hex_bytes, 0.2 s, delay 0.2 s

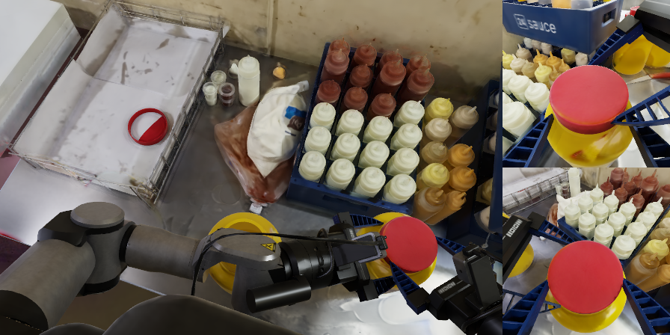R 306 688 129, -36 59 73, 89 -1 45, 96. L 257 713 144, 91 35 21, 22 -1 -97, 96. Camera 925, 0 91 41, 100 0 0

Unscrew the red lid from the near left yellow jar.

7F98237F79358007177527FF7CB7F86667F4890764
